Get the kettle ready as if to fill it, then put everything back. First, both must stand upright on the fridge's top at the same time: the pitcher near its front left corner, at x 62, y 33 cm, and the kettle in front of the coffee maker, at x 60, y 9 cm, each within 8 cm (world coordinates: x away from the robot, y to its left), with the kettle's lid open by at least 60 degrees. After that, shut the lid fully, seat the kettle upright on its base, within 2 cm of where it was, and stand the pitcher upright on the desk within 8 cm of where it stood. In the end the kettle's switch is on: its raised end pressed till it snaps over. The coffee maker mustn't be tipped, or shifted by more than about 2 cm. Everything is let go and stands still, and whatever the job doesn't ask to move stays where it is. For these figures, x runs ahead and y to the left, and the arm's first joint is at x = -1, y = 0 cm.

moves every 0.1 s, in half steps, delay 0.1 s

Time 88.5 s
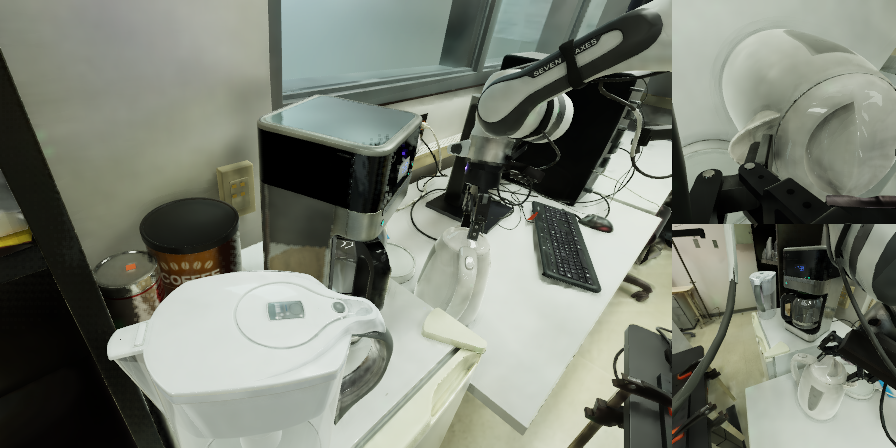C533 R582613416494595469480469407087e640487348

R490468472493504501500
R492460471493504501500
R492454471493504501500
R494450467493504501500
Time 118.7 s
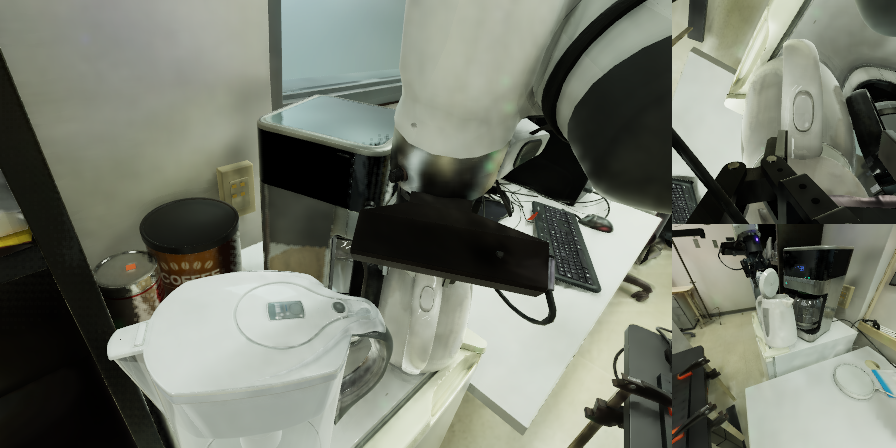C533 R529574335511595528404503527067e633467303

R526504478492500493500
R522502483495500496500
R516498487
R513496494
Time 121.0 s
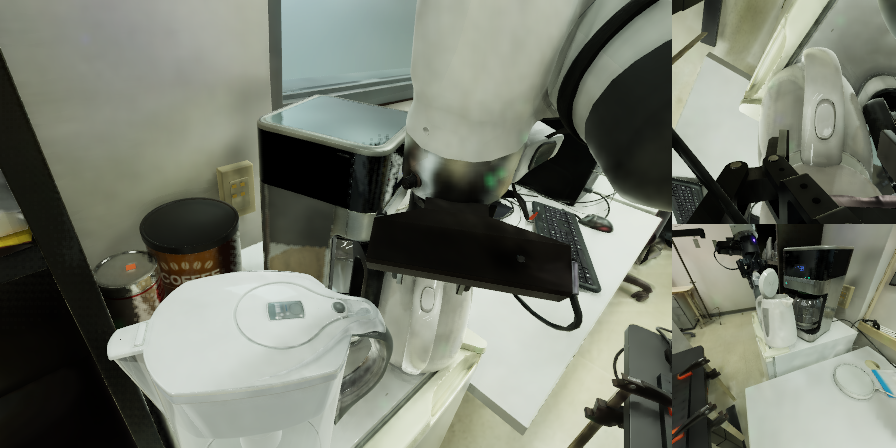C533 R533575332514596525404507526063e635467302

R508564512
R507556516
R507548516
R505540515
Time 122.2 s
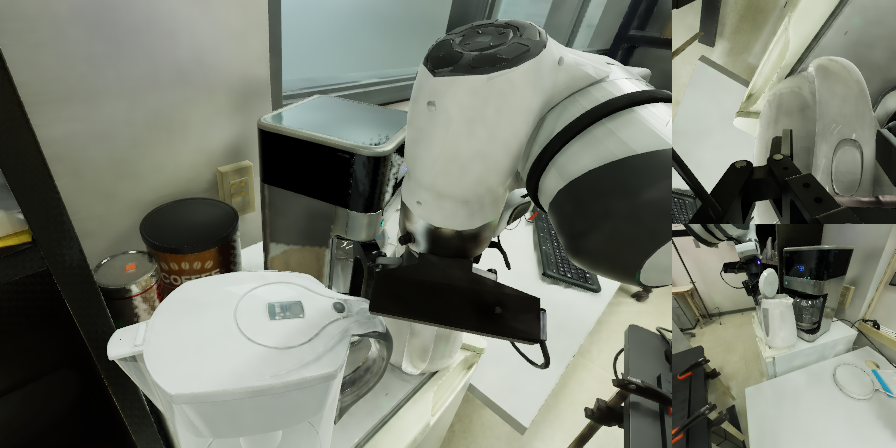C533 R536591336515596525404508526061e630469306

R500510506
R498506506
R498504506
R498504506
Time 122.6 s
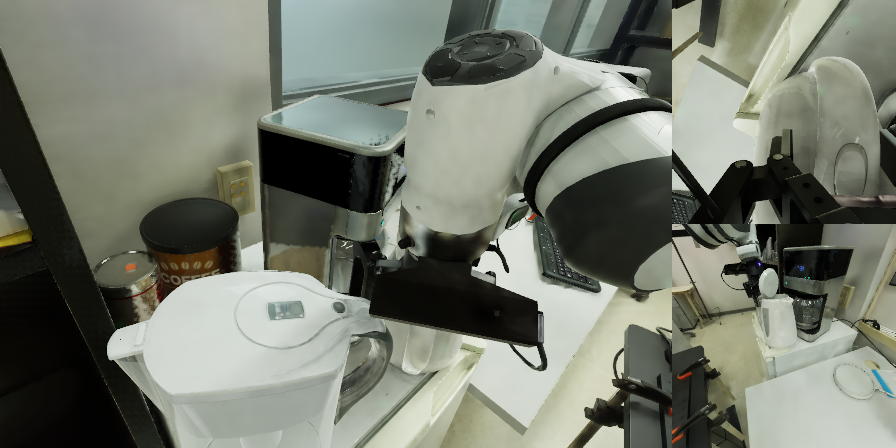C533 R536592337515596525404508526061e630469306

R499504504
R499504502
hold
hold
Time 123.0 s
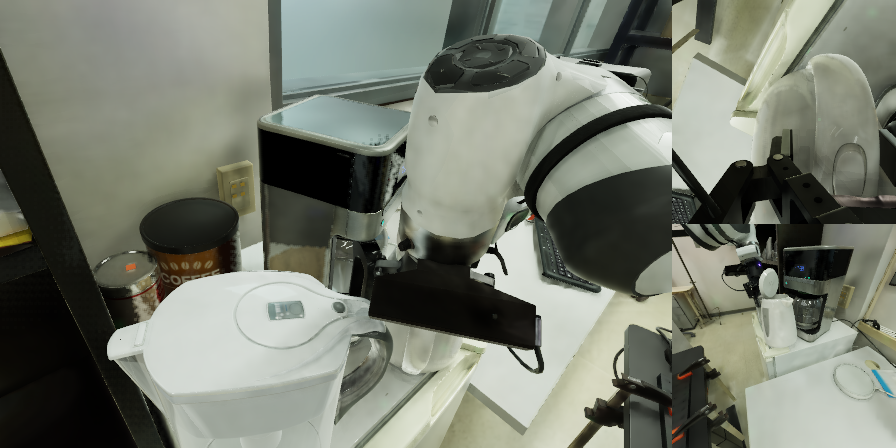C533 R536592337514595526404507526061e630469306

hold
hold
R500500500500500500460
R500500500500500500460
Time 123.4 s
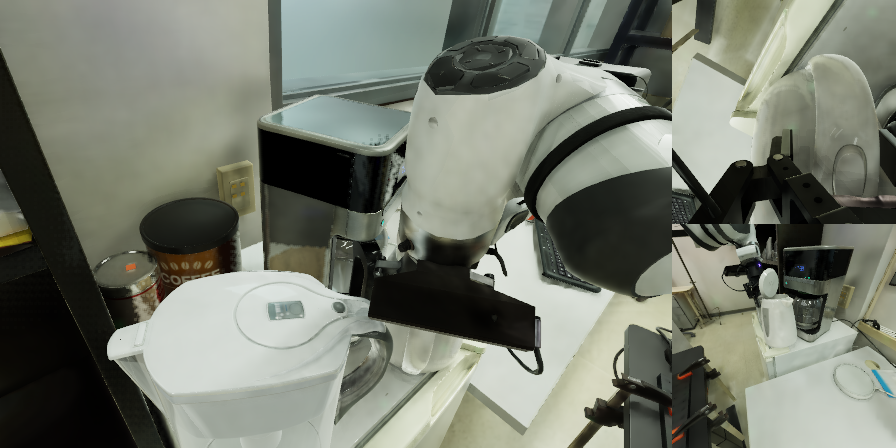C533 R536592337514595527404507526058e630469306

R500500500500500500460
R500500500500500500460
R500500500500500500462
R500498500500500500467
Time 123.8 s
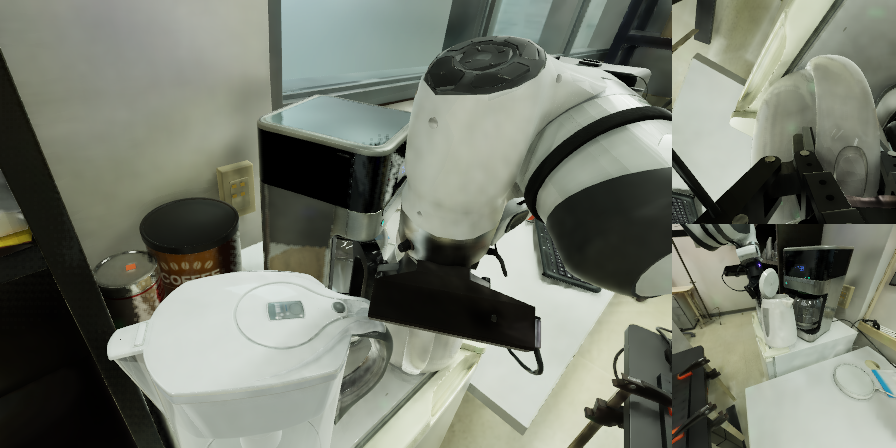C533 R536592337514595527404507526033e630469306

R500498500500500500467
R500498500500500500467
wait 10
R504490501
R506484500
R516472502
R525460503
R525460503
R524460505
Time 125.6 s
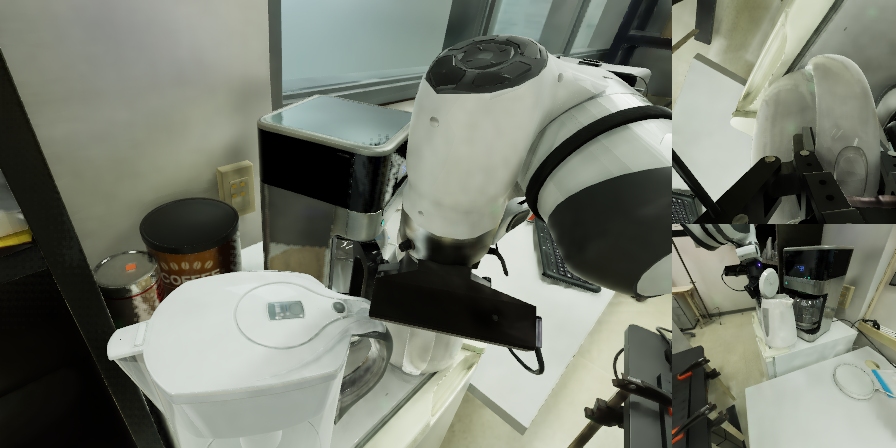C533 R537592337514595526404507527033e630469306

R519462507
R516462509
R512462509
R512462509
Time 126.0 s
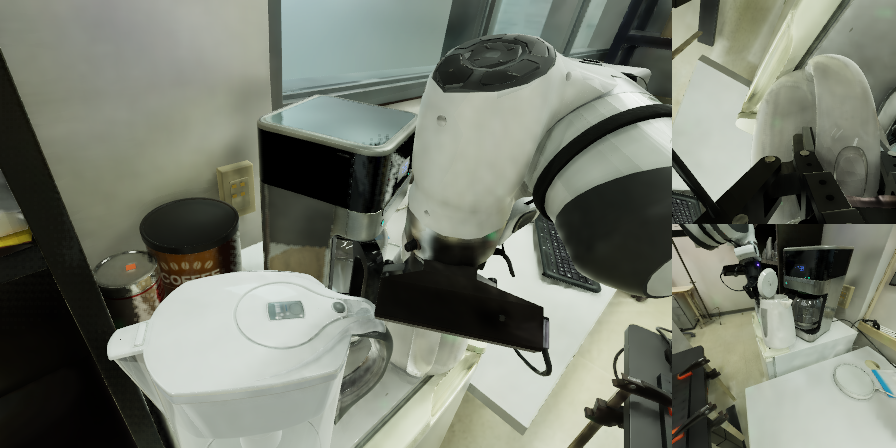C533 R538592336515596526404507527033e631469306

R510464508
R510472506
R507484503
R506494500
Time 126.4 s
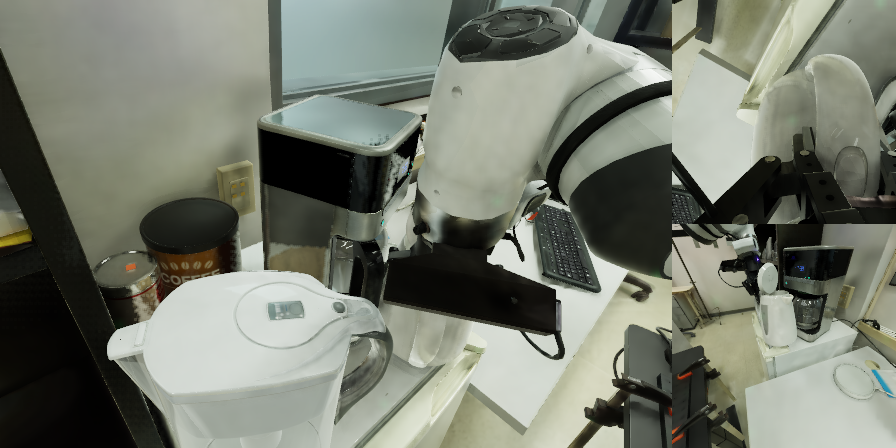C533 R539587338513596526404506526033e634467304

R501504498
R499506497
R496506499
R494504498
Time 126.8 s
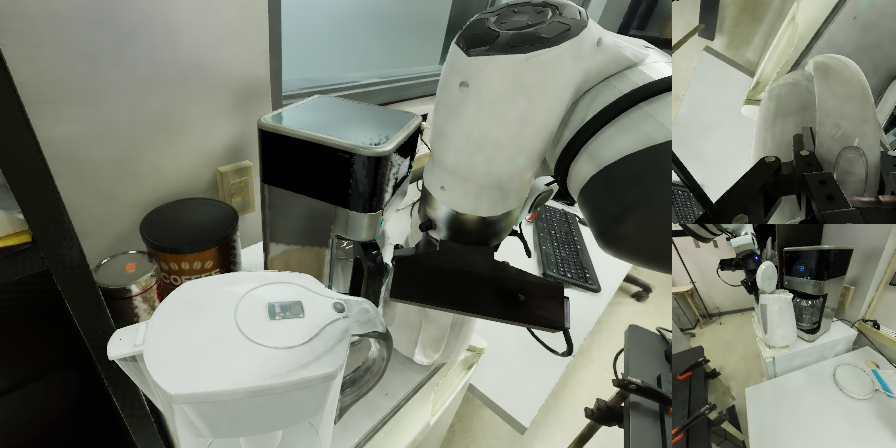C533 R540587338514595527404507526033e635467303

R494504500
R494504500
R508500501497490501490
R523496503496480500490
R541492506492466503490
R556486512491458505490
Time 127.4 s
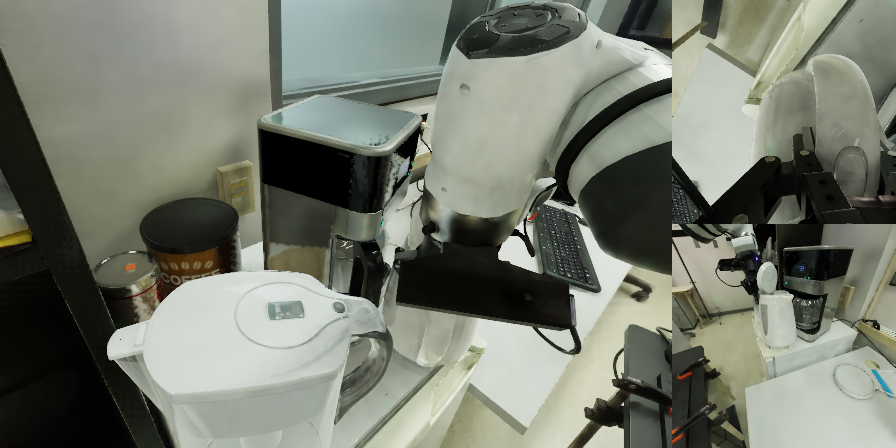C533 R541587337514596526403509521033e636466303

R564480517493452508490
R568476519494448509490
R565476520496446509490
R561476520496446509490
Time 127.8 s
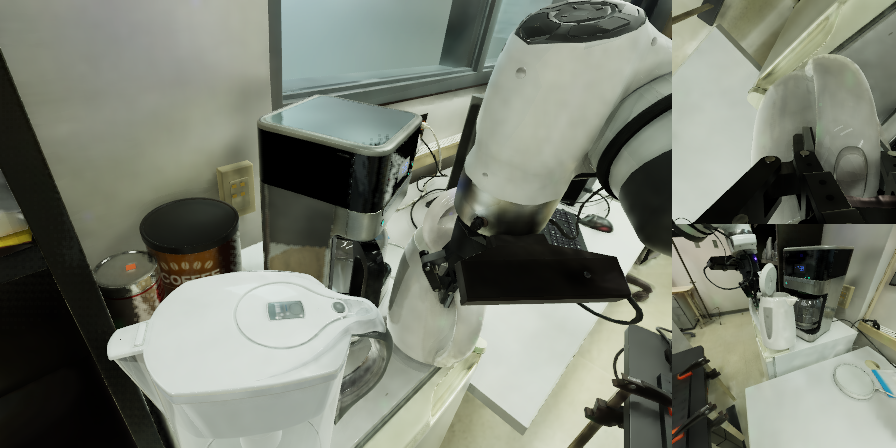C533 R550586340508597522401510492033e645463299

R555478520496446511490
R548480521497446512490
R542482523497446512490
R539482522497446512490
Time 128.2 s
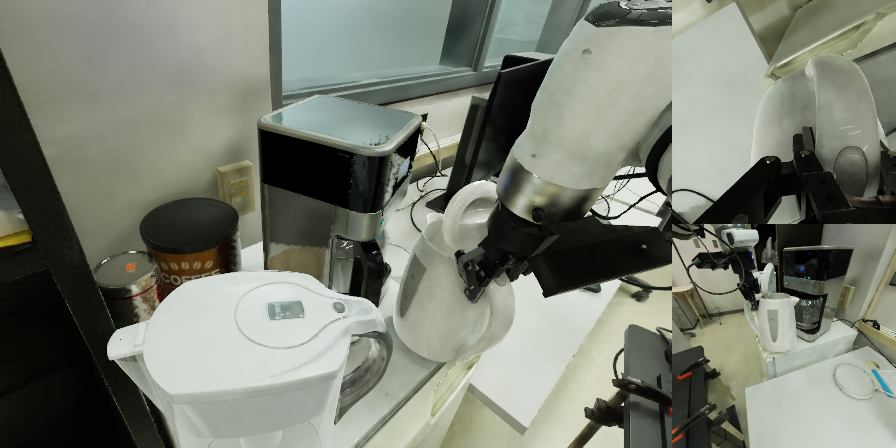C533 R558585343502598519407509465033e654462295

R534482522497446512490
R529482520499446513490
R524482520499446513490
R520480519499446513490
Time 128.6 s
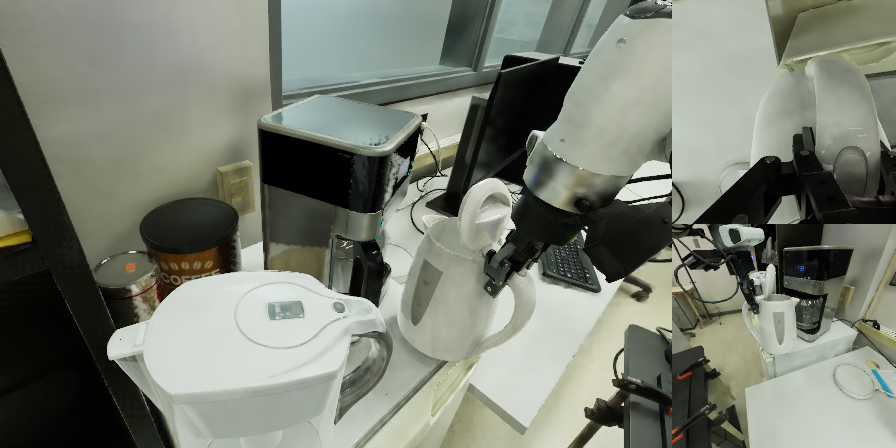C533 R564585346498599516418507443033e659461293

R515480521499446513490
R511480522499448513490
R507482525499448513490
R503482525500448515490
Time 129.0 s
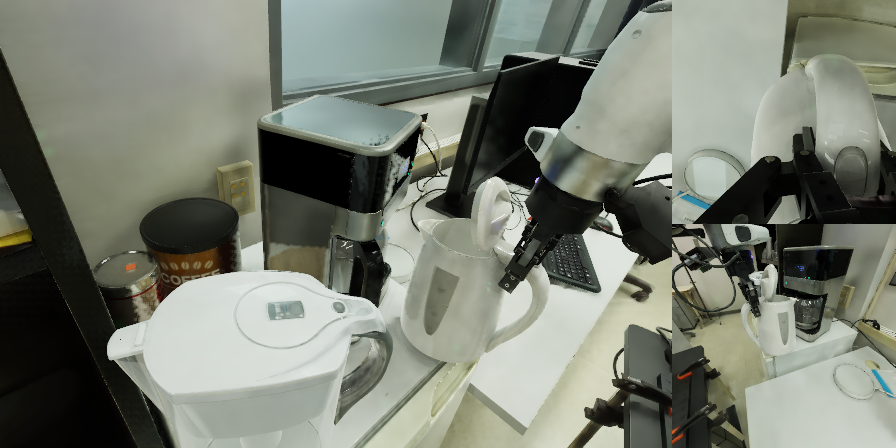C533 R570585349494599510439505421033e664461293

R500484526500446515490
R497484529501446513490
R494484530501448513490
R490482530501448513490
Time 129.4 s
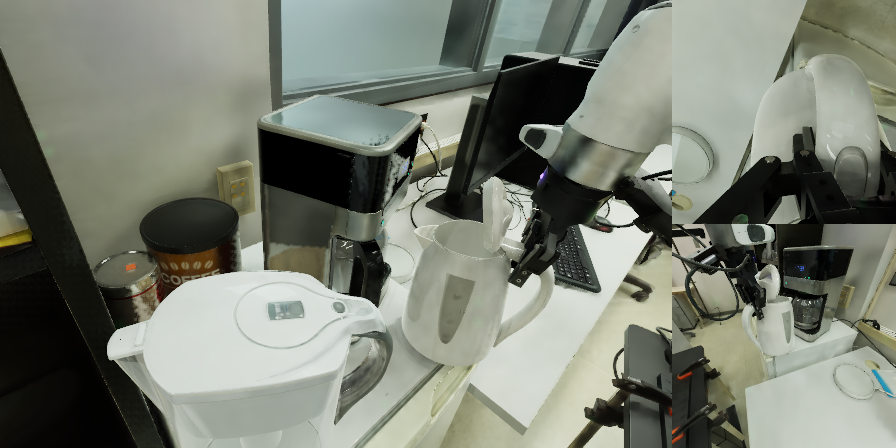C533 R573585353491599506461502408033e666461294

R485482533502448512490
R481482538502448512490
R475482542502450512490
R471484545503450510490
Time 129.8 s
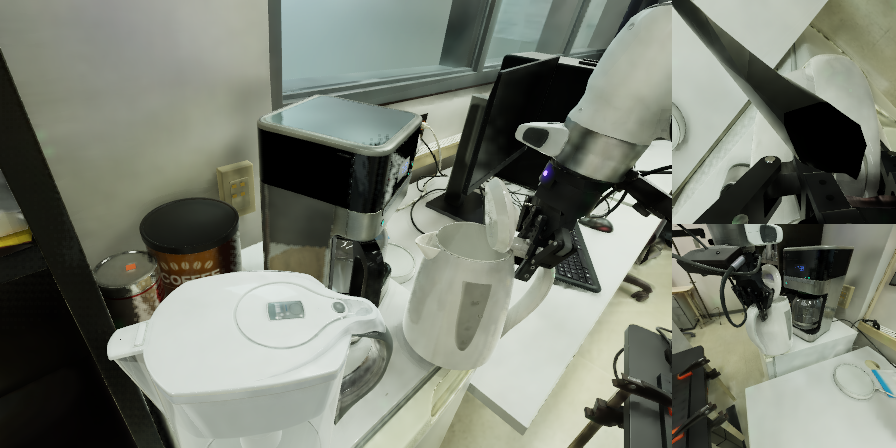C533 R574585356488599502489500401033e667461297

R468488548501450507490
R465490549501450507490
R463494550502450505490
R460494551502450505490
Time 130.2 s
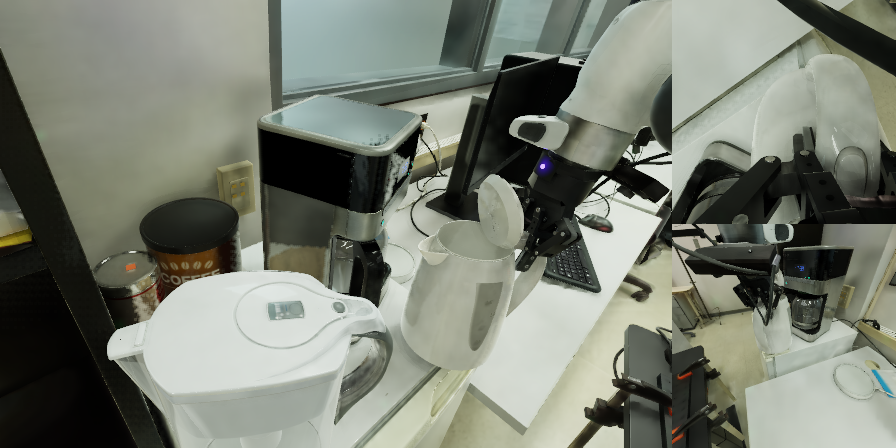C533 R573584360487599497516500401033e665461300

R458496552500450504490
R455498553500450504490
R452500556500452504490
R451502553503456503490
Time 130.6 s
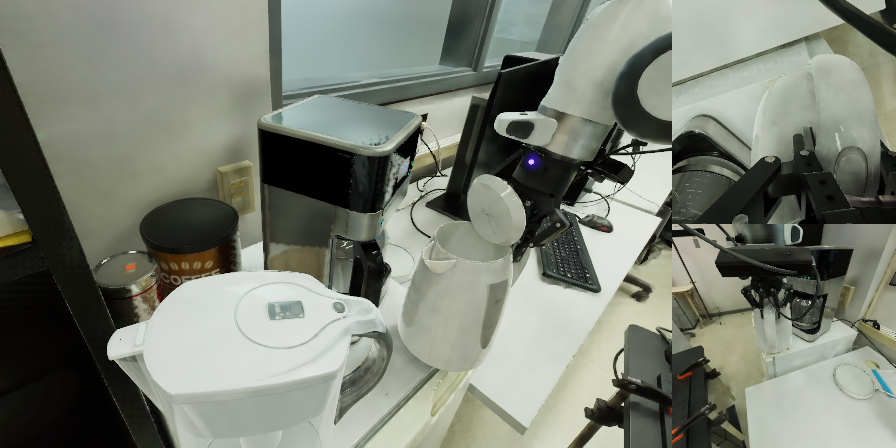C533 R570585365487599492546499411033e659462303

R455502547503466503490
R458502541503474503490
R461500534501480503490
R464498531501484503490
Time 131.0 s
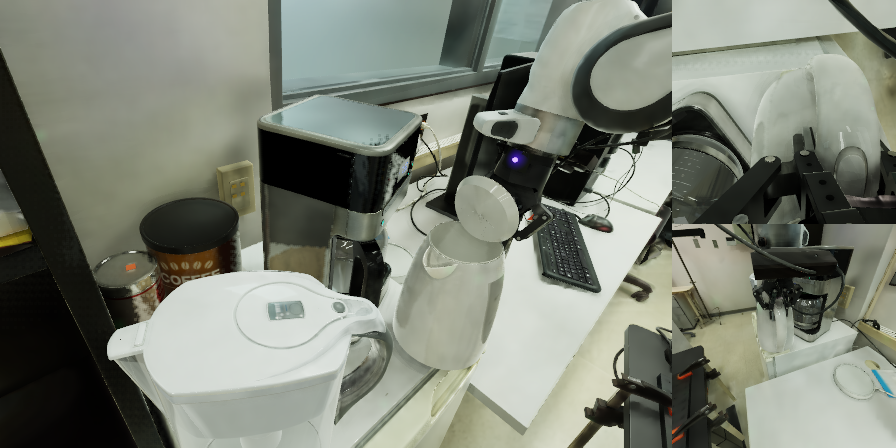C533 R567586369488599491560500420033e653463306

R465498529501486503490
R467498530501488503490
R467500530501488503490
R472498527501492503490
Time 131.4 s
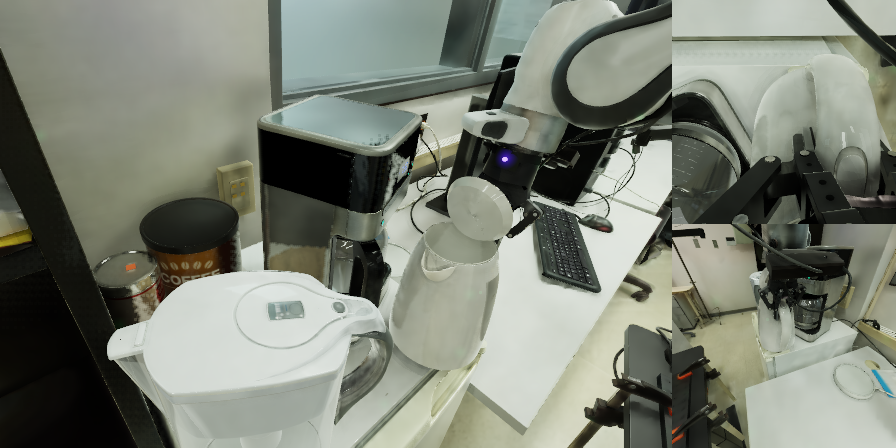C533 R564586370490599490568499427033e648464307

R476498523
R481496520
R483496517
R485494516
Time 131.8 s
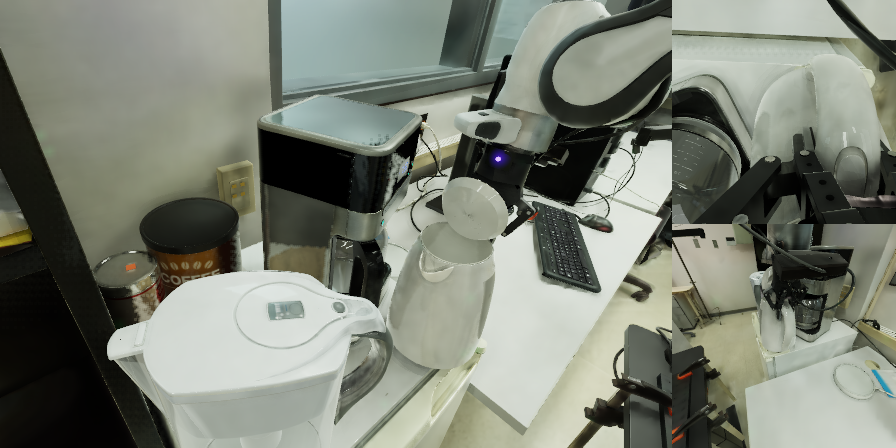C533 R563587372490599490571499430033e646464308

R486494514500504504490
R488494513
R492498510
R495500507
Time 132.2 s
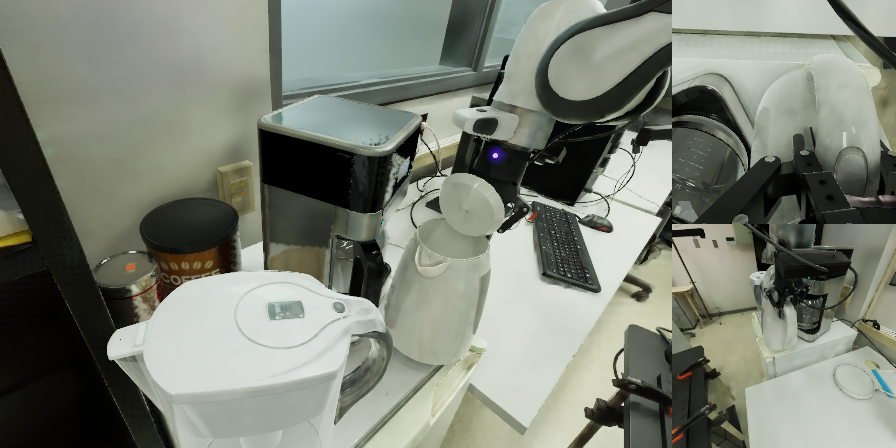C533 R561586373489599490570500429033e645464308

hold
hold
hold
hold
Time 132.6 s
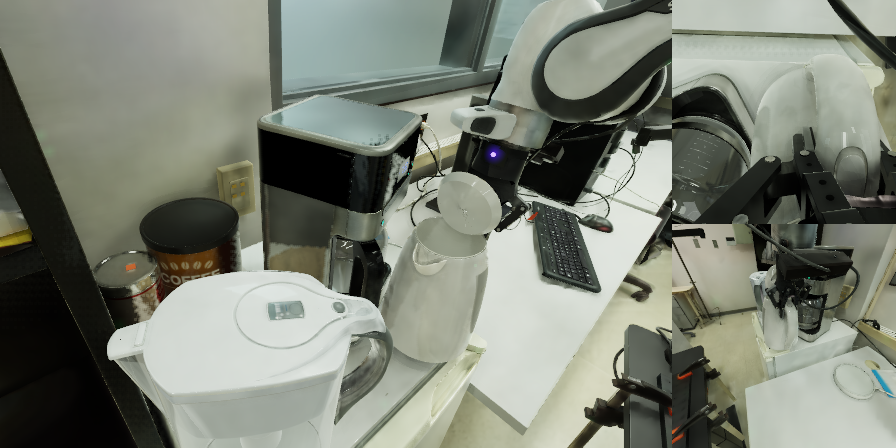C533 R561586374489599490570500428033e645465309

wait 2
R495502502
R488504504
R488504504
R484506507
R484508507
R486508507
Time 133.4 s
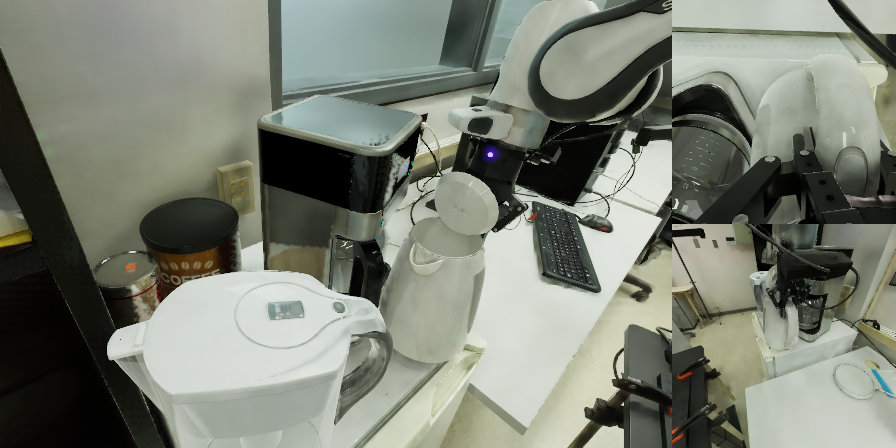C533 R559586374488599489570501428033e643465309

R487508506
R491508505
R494508504
R495510502
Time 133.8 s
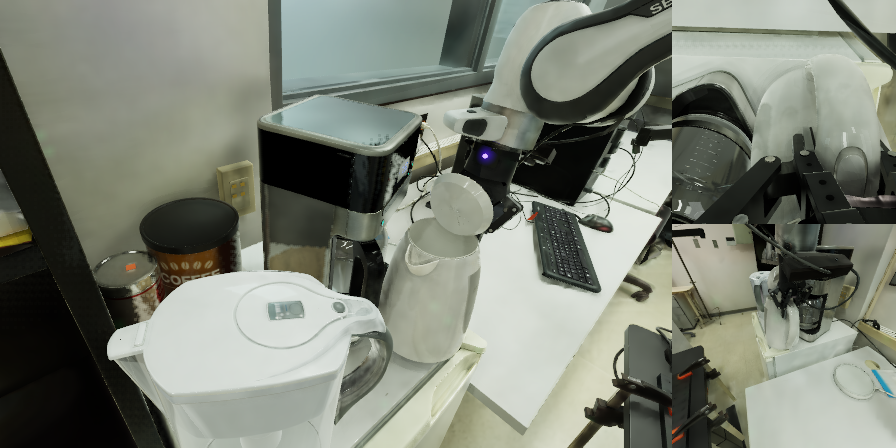C533 R558587374488599489570500428033e642465309

R495510502
R495508502
R495506502
R495504502
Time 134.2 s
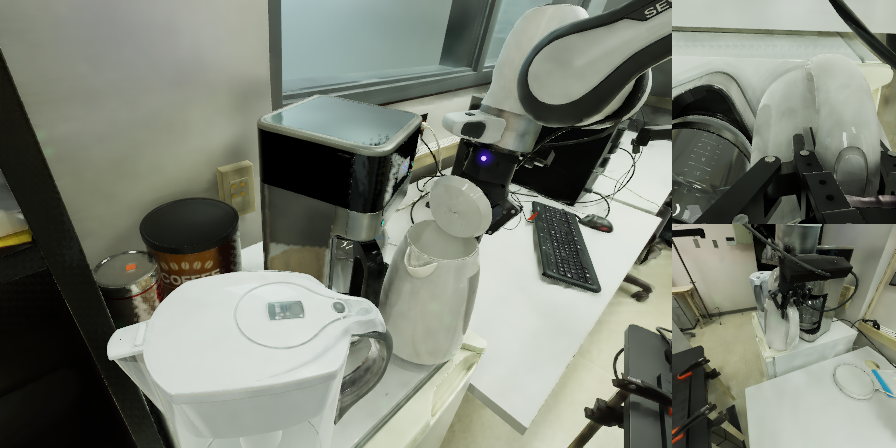C533 R558588374489599489570500428033e641466309

R495504502
R497502503
hold
hold
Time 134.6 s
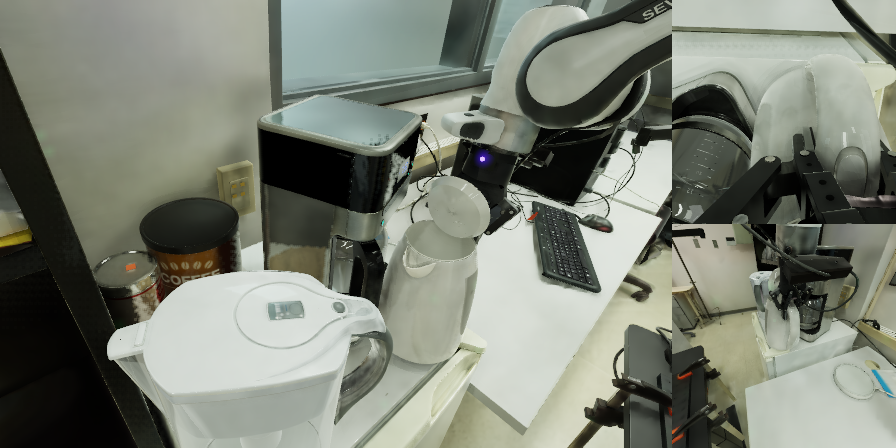C533 R558588375488599490570501428033e641466310

hold
R499504502
R497506501
R497510501
R497512501
R497512501
R497512501
R497512501
R497512501
R497512501
R497512501
R497512501
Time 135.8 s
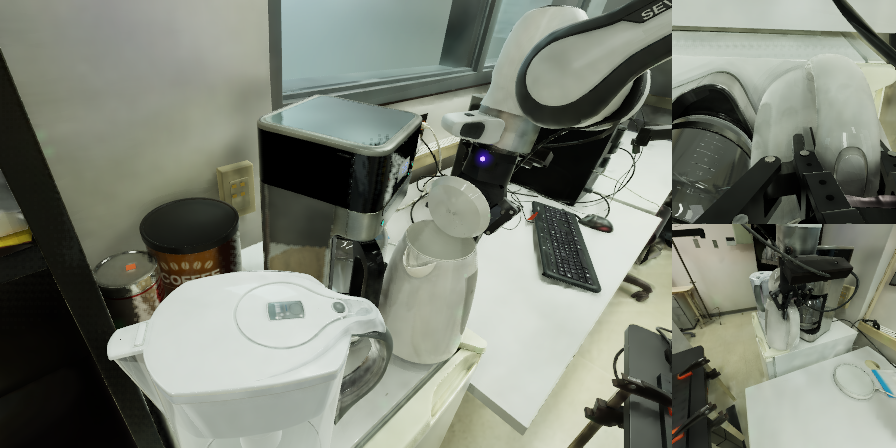C533 R558588375488599489570501428033e641466310

R497512501
R497510501501502498540
R497508501501502498540
R498504499501502498540
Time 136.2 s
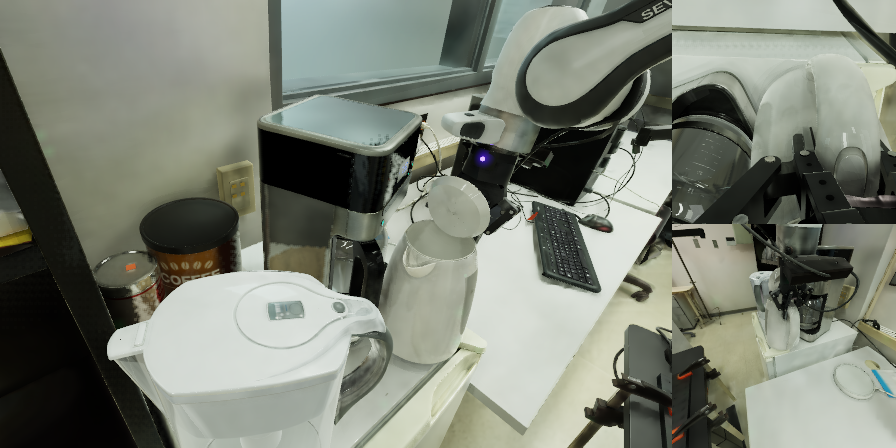C533 R557588375487599490570502428038e641466310

R510502496500500496536
R519504497498500495526
R523506496499500493517
R525508497497500492508
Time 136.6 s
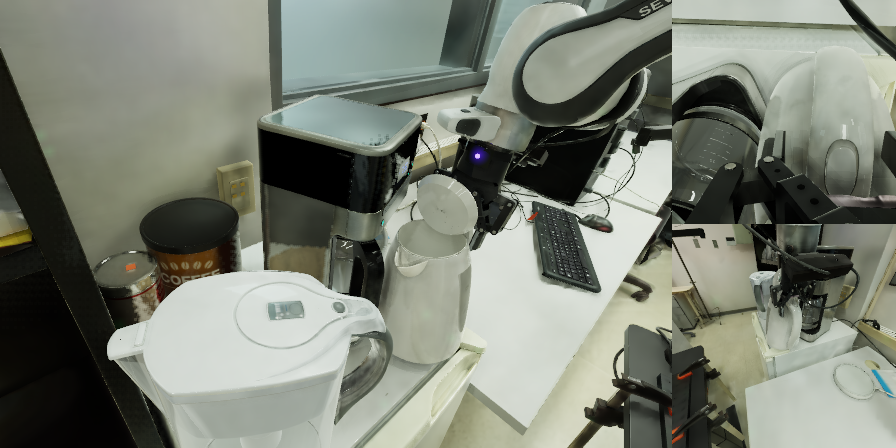C533 R554587375485599491570504428074e640466310

R526508495497500492500
R526508495497500492500
R526510495497500492500
R526510495497500492500
R526508495497500492500
R521504496
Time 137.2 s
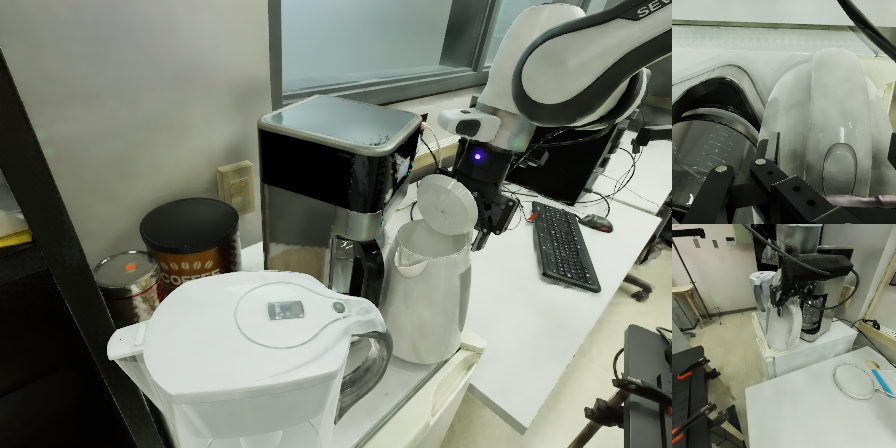C533 R555588375486599490570502428078e640466310

R514502497
R508500497
R503498497
R501496496
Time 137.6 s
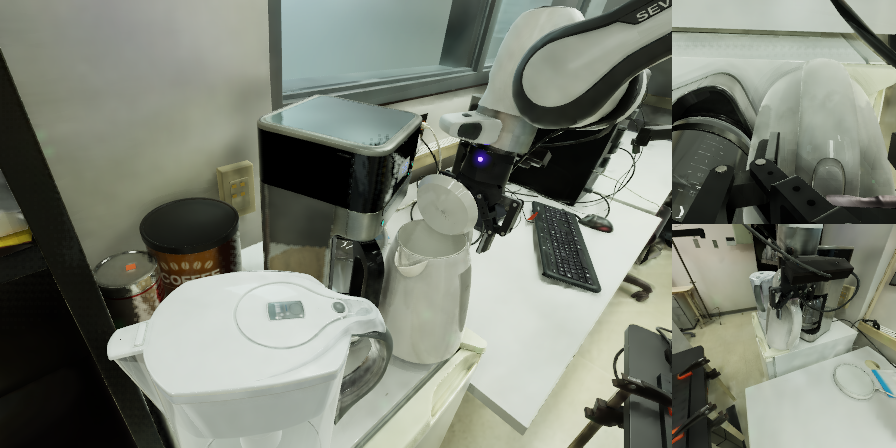C533 R558589375489599490570500428078e640466310

R500496496
R499496497
R499496497
R499496497
R499496497
R500496496
R500498496
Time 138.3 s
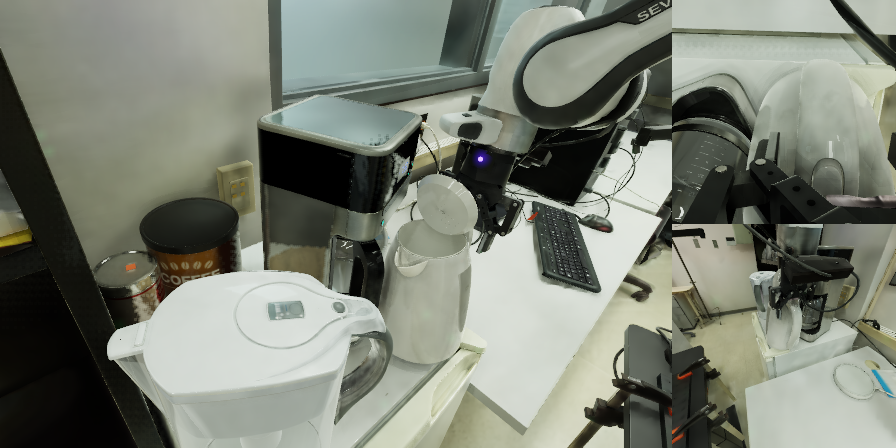C533 R558589375489599490570500428078e640466310

hold
hold
hold
hold
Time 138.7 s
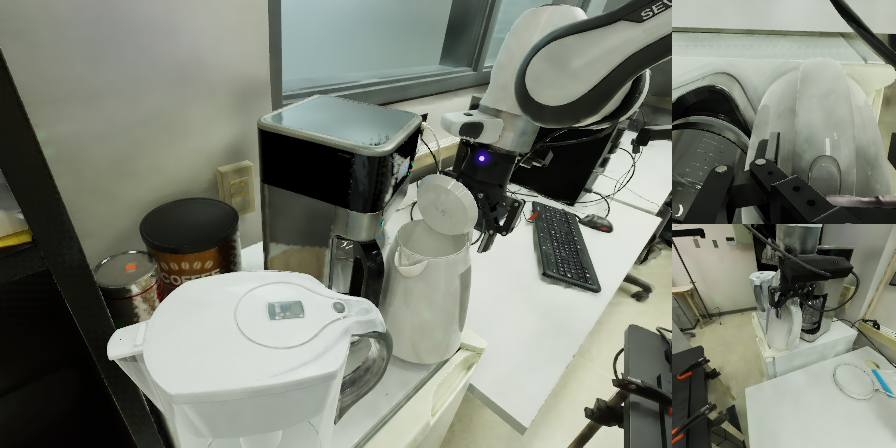C533 R558588375489599489570500428078e641466310

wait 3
R497502501502500501460
R498502499502500501460
R498502499502500501460
R497502501502500501460
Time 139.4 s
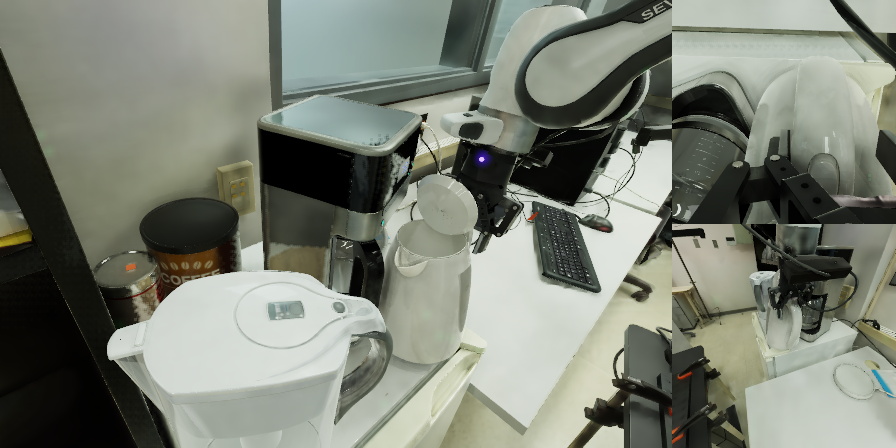C533 R558588374489599489570500428059e641466310

R497502501502500501460
R499502502502500501460
R499502502500500500466
R499502502500500500466
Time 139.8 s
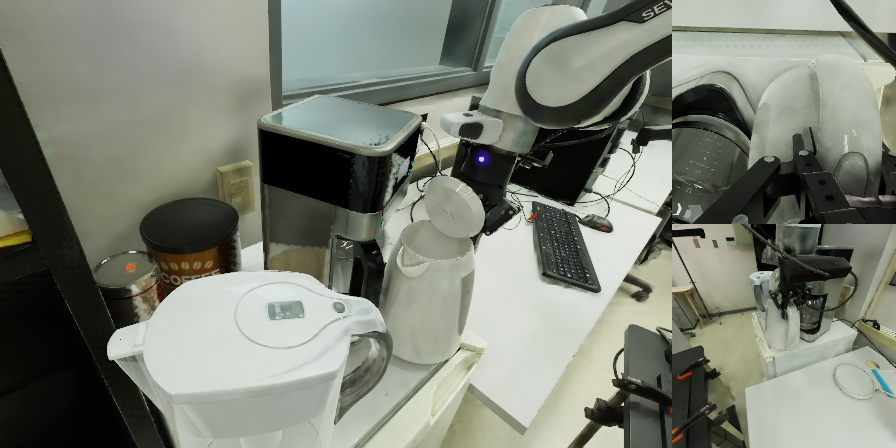C533 R558588374489599490570500428034e641466310

R499502502500500500466
hold
R502496501
R505490498
R510478496
R516466493
R513468494
